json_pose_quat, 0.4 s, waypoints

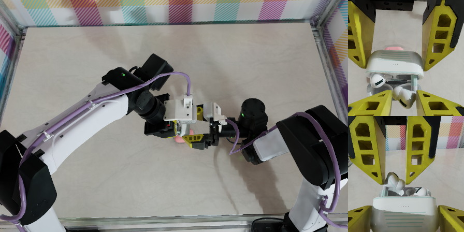R 288 -39 106, 9 99 -7, 100 -9 -1, 60. L 281 0 129, -5 -45 -89, -100 5 3, 22. Camera -6 2 812, 42 -1 -91, -3 -100 -1
{"right": {"position": [0.288, -0.039, 0.106], "rotation": [0.463, -0.543, -0.493, -0.499], "gripper": 0.060}, "left": {"position": [0.281, 0.000, 0.129], "rotation": [0.178, 0.672, -0.703, 0.151], "gripper": 0.022}}

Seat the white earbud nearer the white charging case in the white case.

{"right": {"rotation": [0.464, -0.542, -0.493, -0.498], "gripper": 0.019}, "left": {"position": [0.277, -0.006, 0.127], "rotation": [0.183, 0.665, -0.709, 0.150], "gripper": 0.015}}
